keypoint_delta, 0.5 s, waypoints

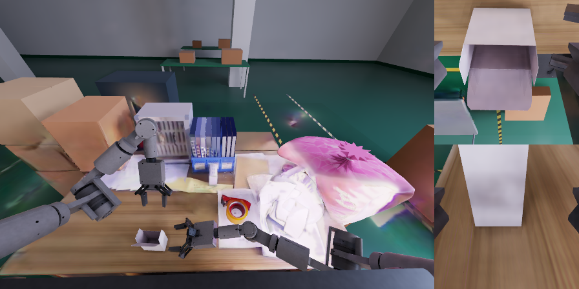R -185 748 241, -93 37 3, 3 1 100, 74. L -259 618 327, -2 91 -42, 100 1 -3, 73. Base. Camera 812, 1 64 77, 100 -2 0

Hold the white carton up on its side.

R494506496 L500500500504500501495500501 B500500500
